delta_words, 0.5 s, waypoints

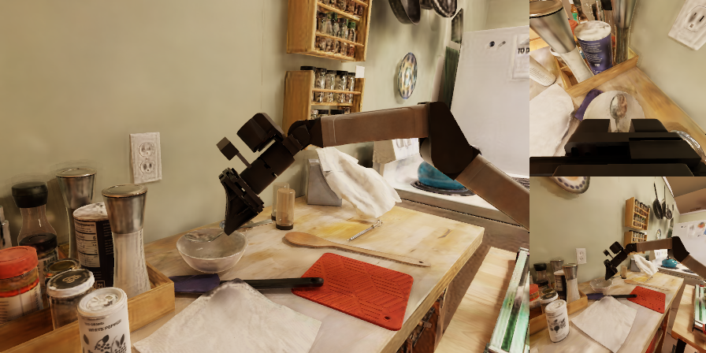R -63 261 612, -72 67 -18, -22 2 97, 5. Camera 336, 1 23 97, 100 -3 0

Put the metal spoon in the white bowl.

R right 2 down 20 near 7 tipnear 1 ccw 1 tipright 2 close 4
